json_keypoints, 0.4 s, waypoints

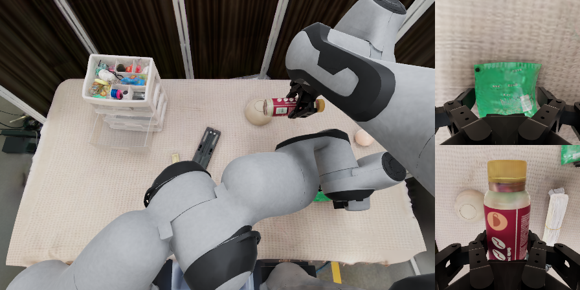R 501 -256 249, -1 21 -98, -100 -3 0, 48. L 304 -400 13, 5 10 -99, -5 99 9, 85. Camera 144 -36 845, 37 0 -93, -2 -100 -1
{"right": {"points": [502.7, -281.3, 366.8, 535.3, -254.7, 249.4, 467.6, -257.0, 249.6]}, "left": {"points": [298.0, -411.3, 131.8, 301.4, -347.7, 17.5, 306.4, -451.9, 7.6]}}

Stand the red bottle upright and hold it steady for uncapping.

{"right": {"points": [503.1, -280.7, 367.0, 515.7, -255.4, 249.5, 487.5, -256.2, 249.7]}, "left": {"points": [296.3, -404.5, 128.7, 298.7, -341.9, 13.7, 304.8, -446.3, 4.8]}}
